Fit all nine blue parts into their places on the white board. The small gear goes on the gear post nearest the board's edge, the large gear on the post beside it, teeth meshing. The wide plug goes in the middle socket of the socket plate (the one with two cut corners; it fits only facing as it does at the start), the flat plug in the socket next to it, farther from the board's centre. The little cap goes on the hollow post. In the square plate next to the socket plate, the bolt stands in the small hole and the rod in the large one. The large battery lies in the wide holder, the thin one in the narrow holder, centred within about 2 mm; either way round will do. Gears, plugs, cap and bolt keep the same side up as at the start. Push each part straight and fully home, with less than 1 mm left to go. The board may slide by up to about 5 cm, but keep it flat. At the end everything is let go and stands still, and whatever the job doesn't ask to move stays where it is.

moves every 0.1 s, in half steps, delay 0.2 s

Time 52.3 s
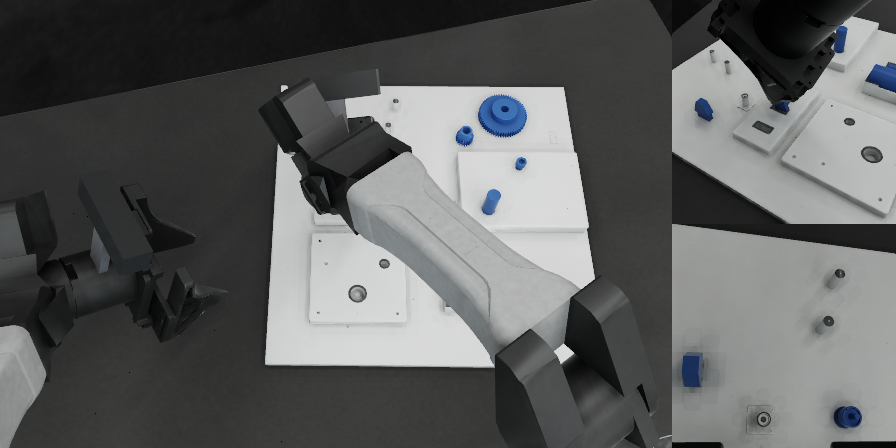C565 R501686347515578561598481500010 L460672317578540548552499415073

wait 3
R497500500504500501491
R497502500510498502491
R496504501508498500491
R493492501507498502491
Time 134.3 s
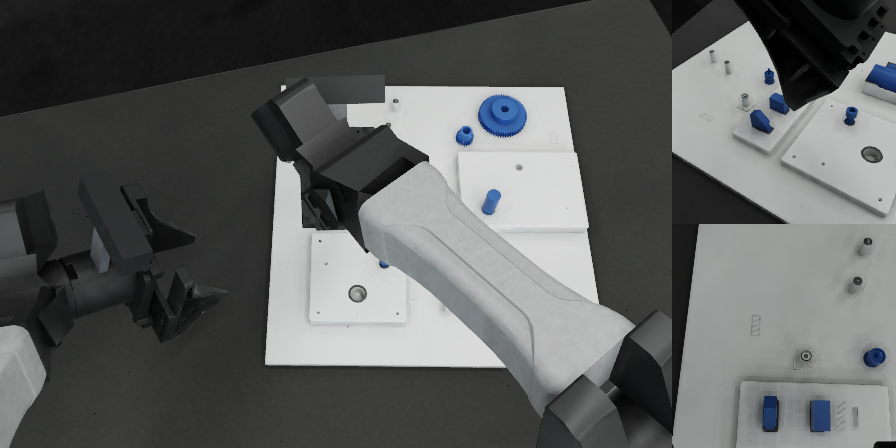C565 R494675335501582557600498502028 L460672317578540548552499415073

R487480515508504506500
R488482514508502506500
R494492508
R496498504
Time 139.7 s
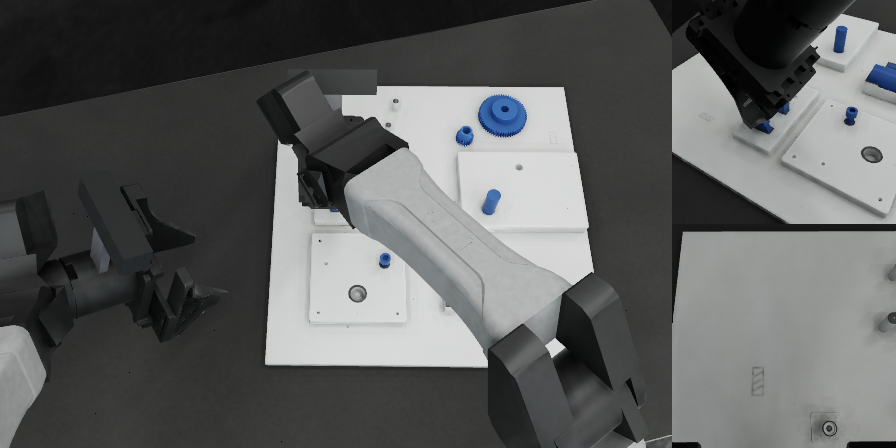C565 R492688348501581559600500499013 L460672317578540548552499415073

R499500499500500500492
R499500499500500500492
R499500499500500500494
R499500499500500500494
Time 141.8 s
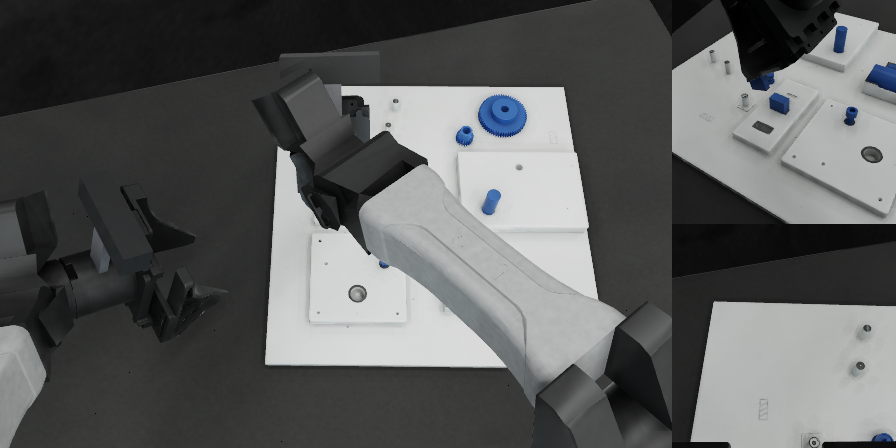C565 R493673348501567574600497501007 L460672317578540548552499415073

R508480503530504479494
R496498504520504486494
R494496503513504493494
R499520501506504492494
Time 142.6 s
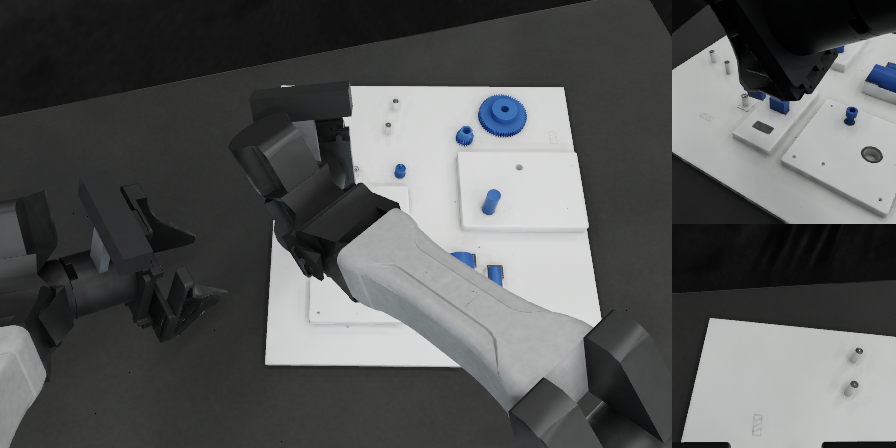C565 R491675349507554584599486501007 L460672317578540548552499415073

R506532492500504492494
R507528493499504493494
R507528493499504493494
R509528492499504493494
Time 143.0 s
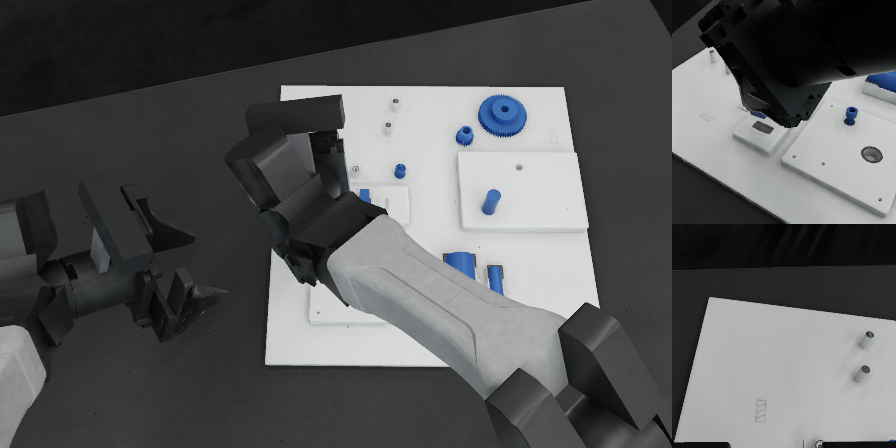C565 R491681348508555583599484501007 L460672317578540548552499415073

R509530492499504493494
R509528492500504494494
R509528492500504494494
R510528490499504493494
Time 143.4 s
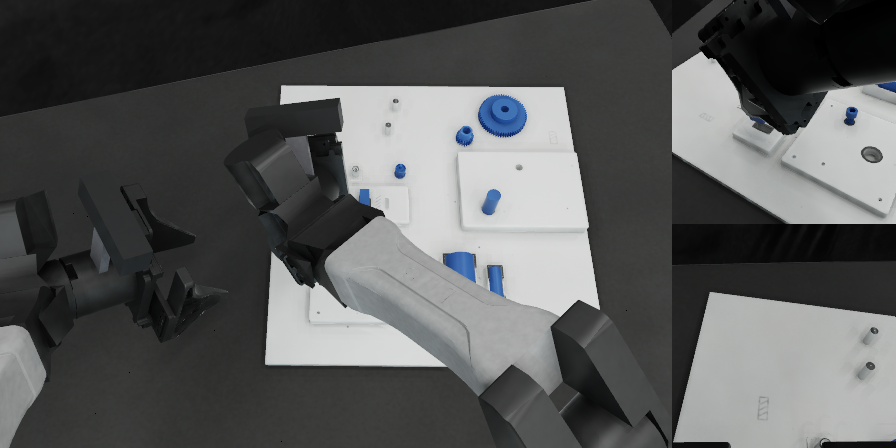C565 R491682348509556583599483501007 L460672317578540548552499415073

R513530487497504491494
R513530487497504491494
R513526487497504491494
R513526487497504491494
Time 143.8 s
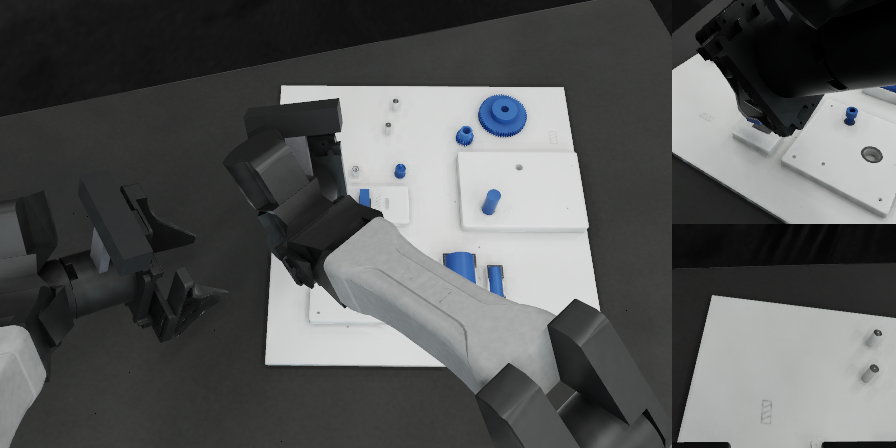C565 R490683349508555583599484501007 L460672317578540548552499415073

R513524487497504491494
R513524487499502493494
R510520490497502494494
R507510496
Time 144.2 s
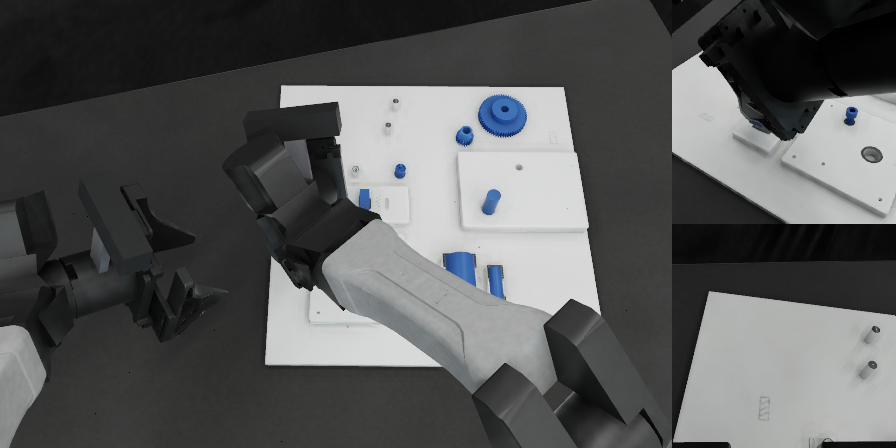C565 R491684348510555583598482500007 L460672317578540548552499415073

R504504499
R504504499
R504504499
R504504499
R504504499
R503504497
R503502497
R501504496
R501502499
R503502497
R503500497
R503496500
R506498500
R506500500
R504502499
R504504499
R504504499
R504506499
R504506499
R504506499
R504506499
R504506499
R504506499
R504506499
R504504499
R504506499
R504506499
R504506499
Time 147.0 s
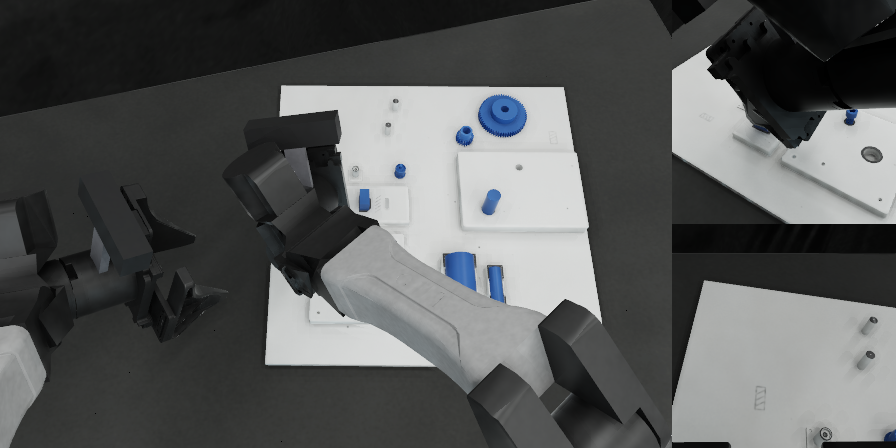C565 R491685348511555583598481500007 L460672317578540548552499415073

R504506499
R504506499
R504504499
R500500503499500501494
R496496507501500504494
R496494510504502504494
R494490511506502506494
R497490511507502504494
R497490511507504504494
R500494508504502501494
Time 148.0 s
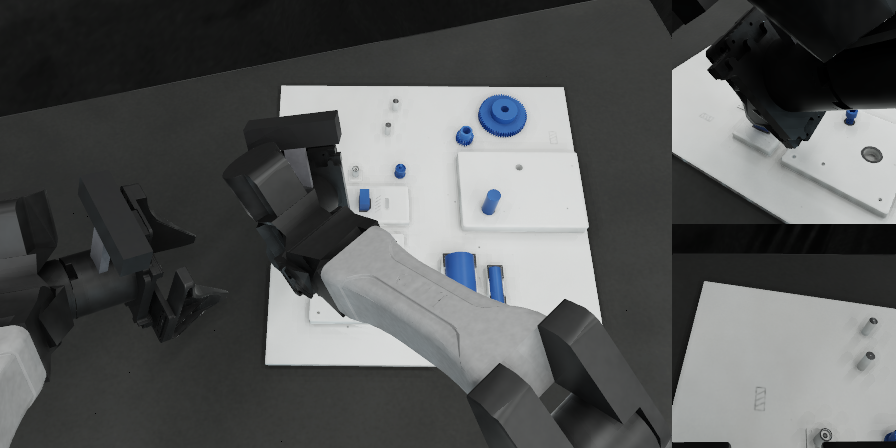C565 R491685348511554583598481499007 L460672317578540548552499415073

R503496506500502500494
R504498501
R507502499497502497494
R507502499
R509502497
R509502497
R509502497
R509502497
R509502497
R509502497
R509502497
R509502497
R509502497
R507502499
R509502497
R507502499
R507502499
R507502499
R506500500
R504500499
hold
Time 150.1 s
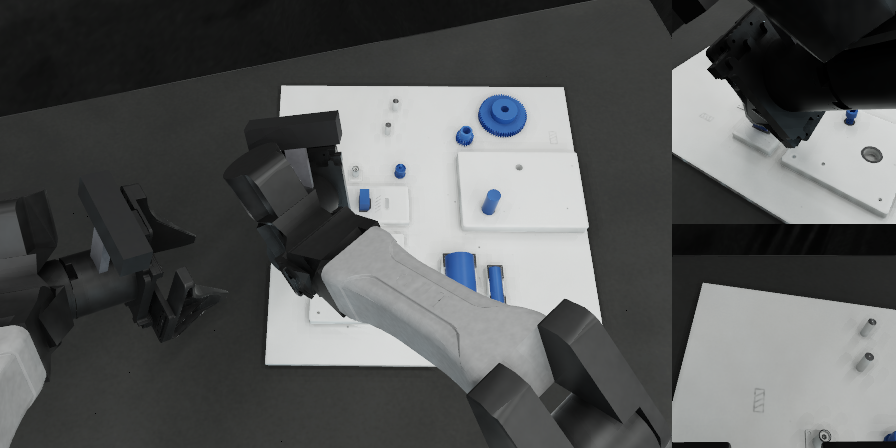C565 R492686348511554583598481499007 L460672317578540548552499415073

hold
R501502501
R500506500499500499494
R499508501
R497510503
R496510504
R494510506501498501494
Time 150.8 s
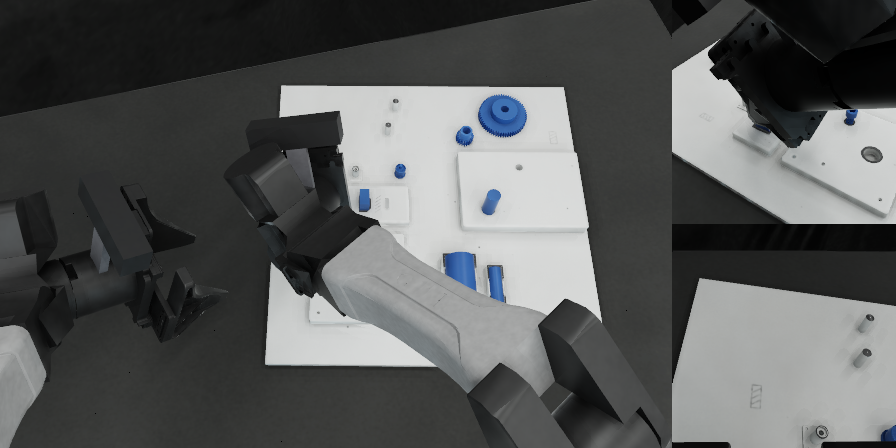C565 R492686347512555583598481499007 L460672317578540548552499415073

R490510507
R489510508
R487510510504498504494
R487510510504498504494
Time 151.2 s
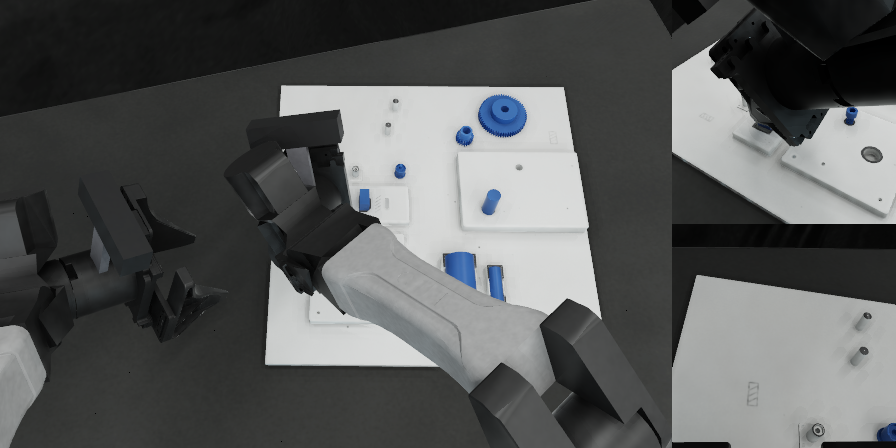C565 R492686347513556582598480499007 L460672317578540548552499415073

R487510510504498504494
R487510510504498504494
R487508510504498504494
R487508510504498504494
R487508510504498504494
R487508510504498504494
R489508508504498504494
R489508508504498504494
R487508507
R487508507
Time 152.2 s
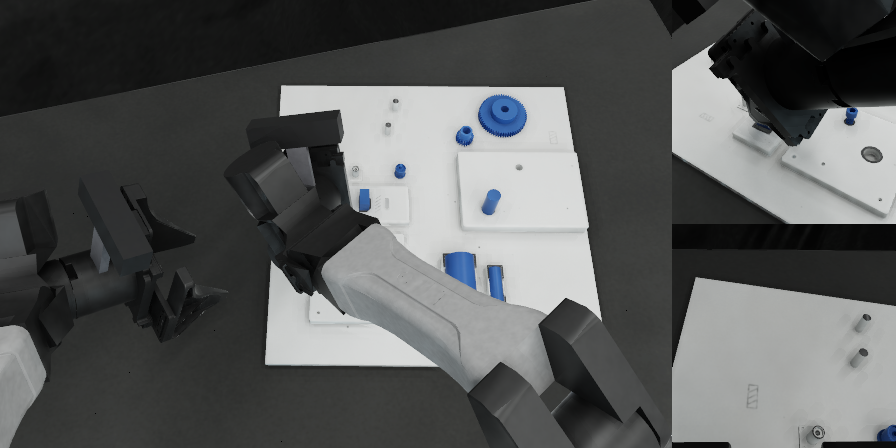C565 R492686348513555582598480498007 L460672317578540548552499415073

R487508507
R487508507
R487508507
R487508507
R487508507
R489506505
R489504503501496504494
R489504500
R487504498499494504494
R486504497499494504494
R486504497499494504494
R483506497497492506494
R483506497497492506494
R483506497497492506494
R483506497497492506494
R483506497497492506494
R485504495499494504494
R486504497499494504494
R486504497499494504494
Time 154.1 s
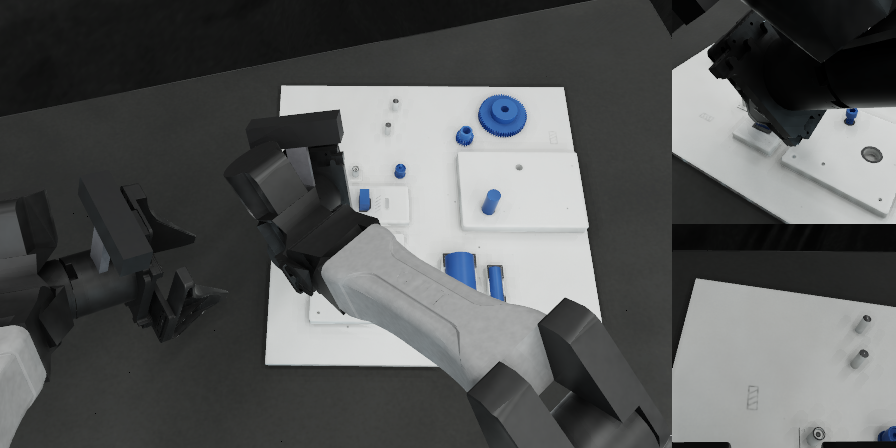C565 R492686348513555583598480498007 L460672317578540548552499415073

R486504497499494504494
R487504496499496504494
R487504496499496504494
R487504496499496504494
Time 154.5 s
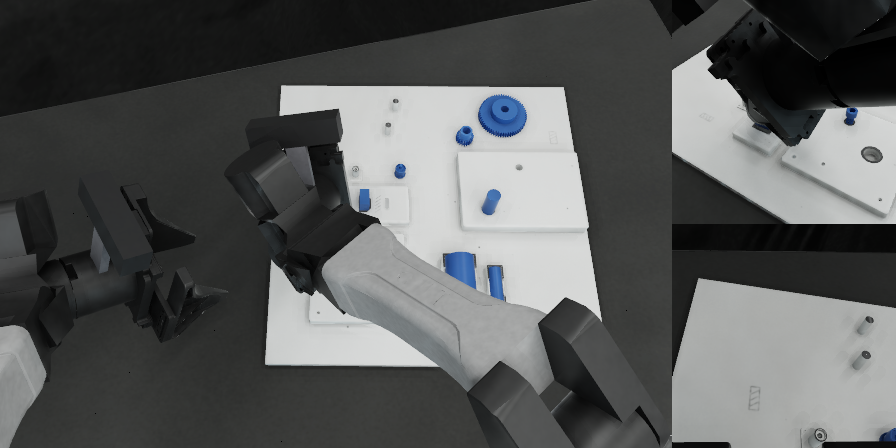C565 R492686348512555583598480499007 L460672317578540548552499415073

R487504496499496504494
R487504496499496504494
R487504496499496504494
R487504496499496504494
R485504495499496504494
R482504495498496507494
R480504497498494507494
R479504495498494507494
R476506495497494508494
R476504495497492508494
R476504495497492508494
R476504495497494508494
R476506495497494508494
R476504495498494510494
R476504495498494510494
R476504495497494508494
R476504495497494508494
R476504495497494508494
R476504495497494508494
R476504495498494510494
R476504495497494508494
R476504495497494508494
R476504495497494508494
R476494495500494508494
R475484497501494510494
R476478498503494511494
R475472500503494511494
R473472498503494511494
R473470498503494511494
R473470498503494511494
R473470498503494511494
R473470498503494511494
R473470498503494511494
R475470500503494511494
R473470498503494511494
R473470498503494511494
R473470498503494511494
R475470500503494511494
R475470500503494511494
R473470498503494511494
R473470498503494511494
R475470500503494511494
R469474497501494513494
R465478495500492514494
R465478495501492513494
R462482495501494516494
R458484494501494518494
R458482494501496521494
R456482495501498524494
R459484495501498524494
R460484497501500524494
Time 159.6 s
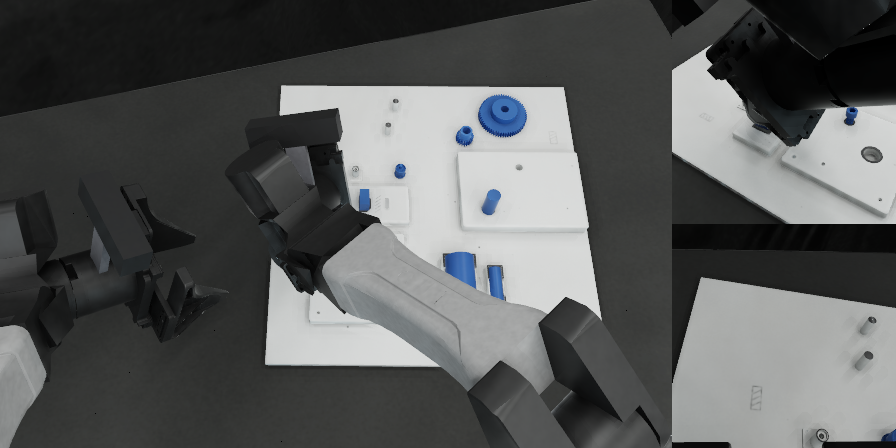C565 R492686348511555583598480500007 L460672317578540548552499415073

R460484497502498523494
R460484497501498521494
R462484495501498521494
R462484495501498521494
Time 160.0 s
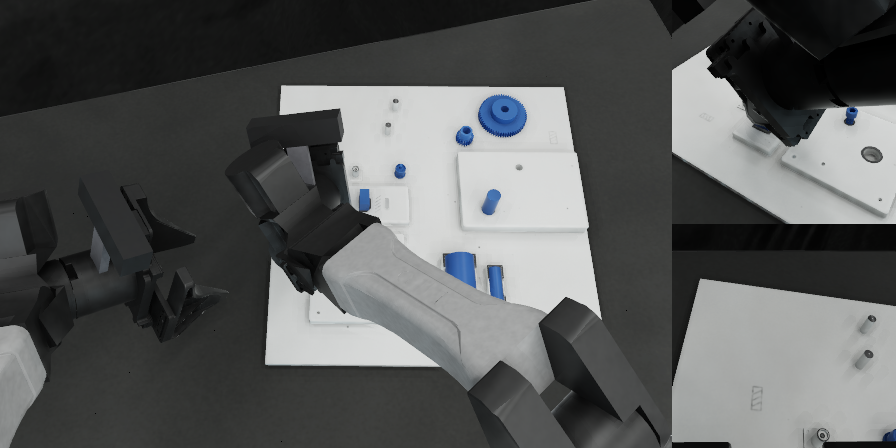C565 R492686348511555583598481499007 L460672317578540548552499415073

R463484497501498521494
R462484495502496520494
R462482495502496520494
R463476497505498517494
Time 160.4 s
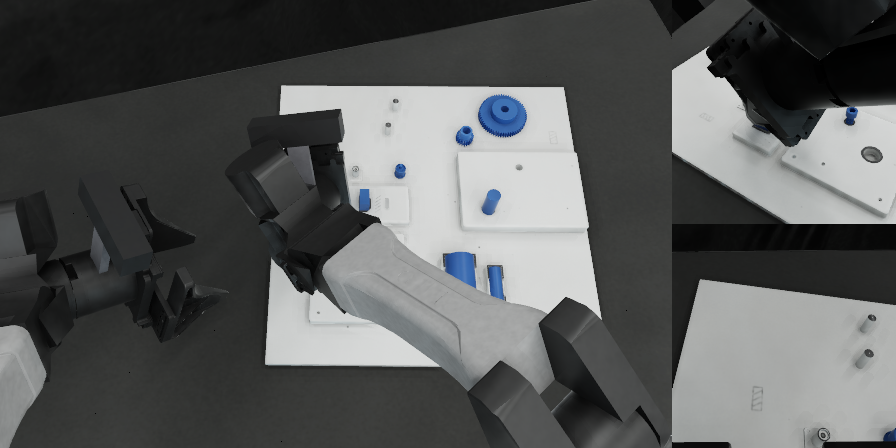C565 R492686348511556582598482499007 L460672317578540548552499415073

R467474501504498516494
R467474501504498516494
R467474501505496514494
R469474499505496514494
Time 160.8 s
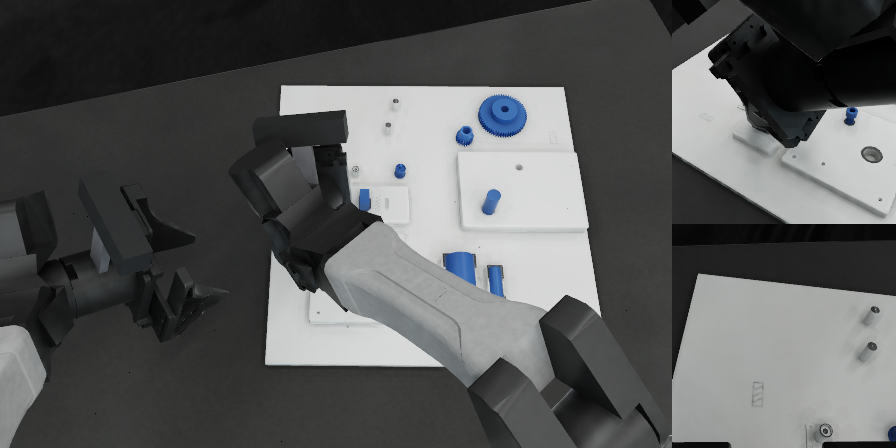C565 R492687348511557582599484498007 L460672317578540548552499415073

R469474499504496513494
R500500500500500500494
hold
hold
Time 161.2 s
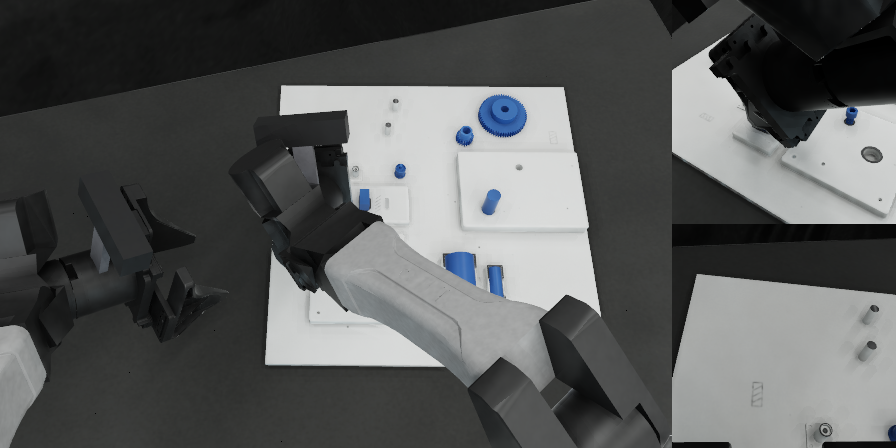C565 R492687348511557581599485498007 L460672317578540548552499415073

hold
R500500500504500504494
R501500501508500509494
R503500500511500512494
R504500501514500514494
R504500501514498514494
R503498500514498514494
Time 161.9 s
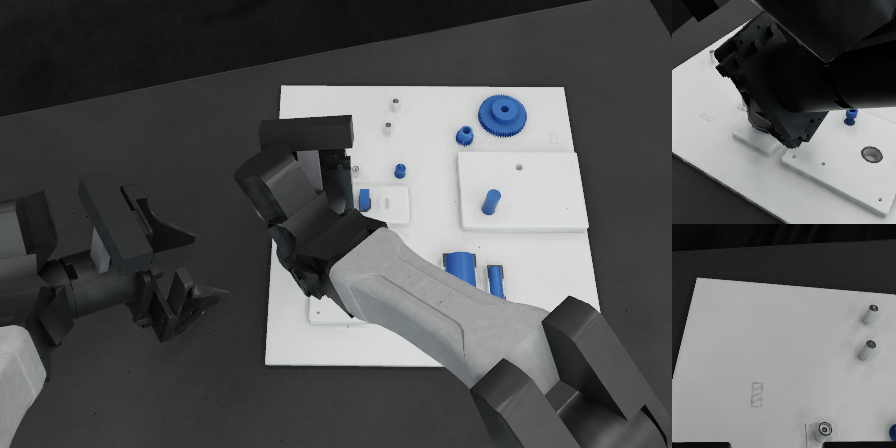C565 R492688348509555583599488497007 L460672317578540548552499415073

R501498501514496514494
R503498500513496513494
R503500500511496512494
R501500501508498509494
